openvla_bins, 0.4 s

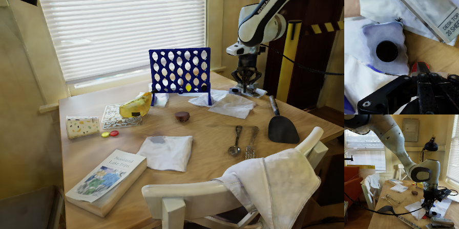R 330 -112 1001, 8 87 48, 90 14 -42, 0. Camera 451, -7 -88 -48

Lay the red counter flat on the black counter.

129 140 133 128 127 127 0
